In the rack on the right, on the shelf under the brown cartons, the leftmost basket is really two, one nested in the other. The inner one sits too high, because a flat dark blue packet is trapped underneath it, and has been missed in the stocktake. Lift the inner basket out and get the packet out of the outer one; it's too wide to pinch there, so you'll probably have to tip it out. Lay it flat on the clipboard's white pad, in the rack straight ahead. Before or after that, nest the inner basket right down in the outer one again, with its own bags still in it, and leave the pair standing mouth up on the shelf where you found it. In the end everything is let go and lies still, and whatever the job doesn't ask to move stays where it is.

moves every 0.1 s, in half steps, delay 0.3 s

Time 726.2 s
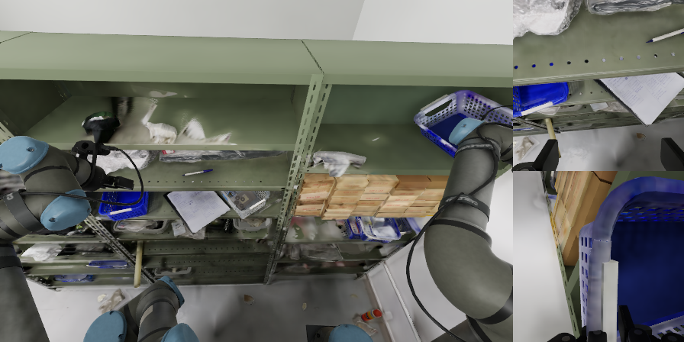C546 R721611388545573551459467585013 L389640365504587549600499494088

hold
R502514502501502492490
R504524502503502486490
R502528500502502482490
R502522500502502482490
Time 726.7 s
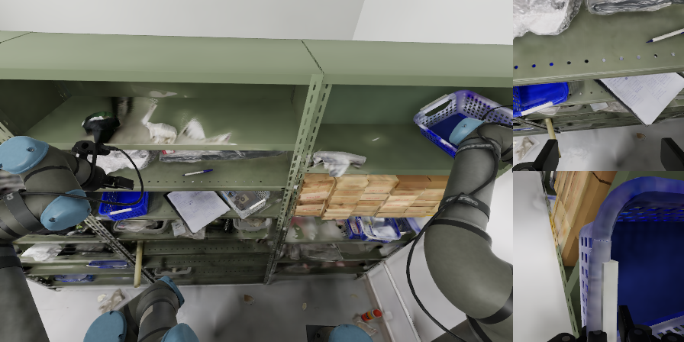C546 R721612388546573551459467585013 L389640365504587549600499494088

R500526500502504482490
R500526500504504482490
R500524500504502482490
R502524502504502482490
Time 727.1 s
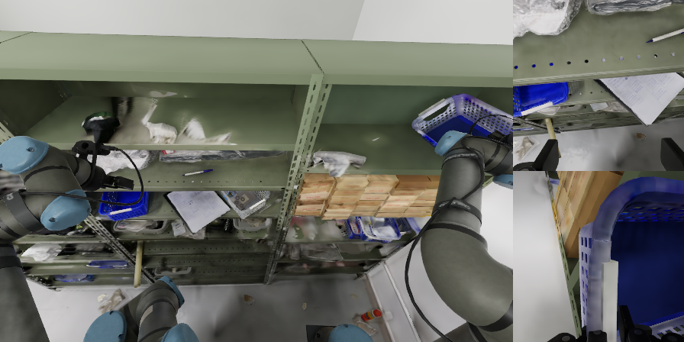C546 R722618388555566551457470585013 L389640365504587549600499494088

R502524502502502482490
R494524501504502478490
R488522499503502474490
R486514499504502480490
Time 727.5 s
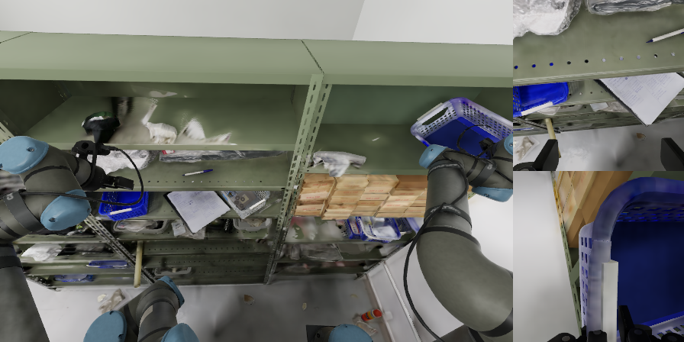C546 R723624388564558551456473586013 L389640365504587549600499494088

R482506500502500480490
R476504500504500478490
R472504501504500478490
R474506501504500478490
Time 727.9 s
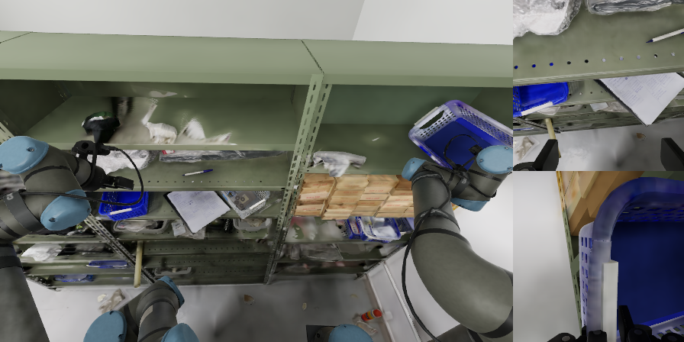C546 R721627388571549551453478586013 L389640365504587549600499494088

R472504501504500476490
R474506501504500476490
R474510503502500476490
R474512501501500474490
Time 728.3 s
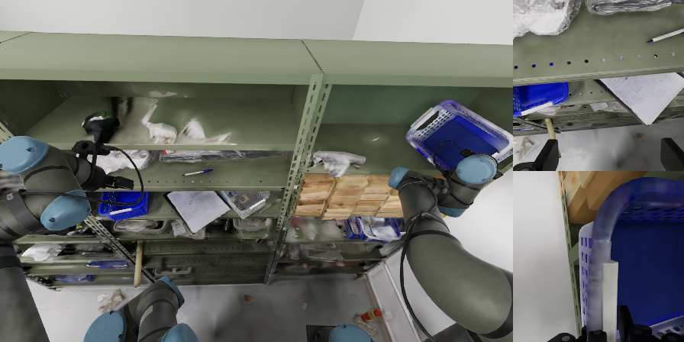C546 R716628388578534552450484585013 L389640365504587549600499494088

R476510502502500478490
R476506500504500476490
R472500503503500472490
R476500502502500476490
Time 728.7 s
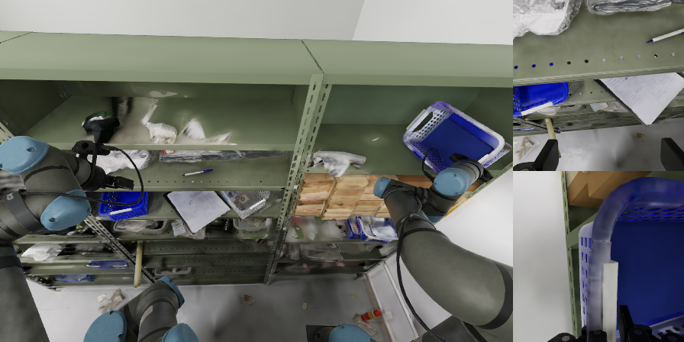C546 R712630388582521553448490585013 L389640365504587549600499494088

R476496502502500478490
R476494500504498476490
R476494502504498478490
R476492502504500478490
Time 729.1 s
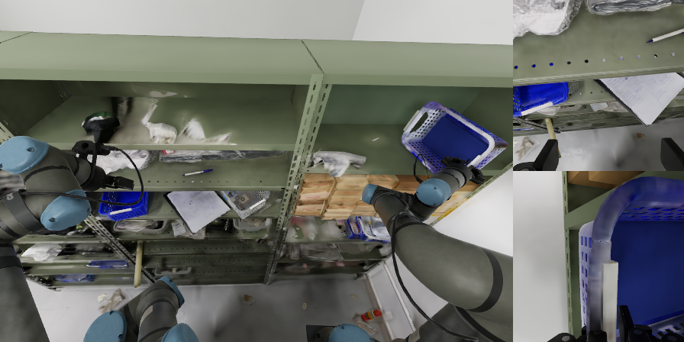C546 R708629388585507553447497585013 L389640365504587549600499494088

R472492503504500476490
R474494503502500478490
R476498500502500478490
R472500501501500474490
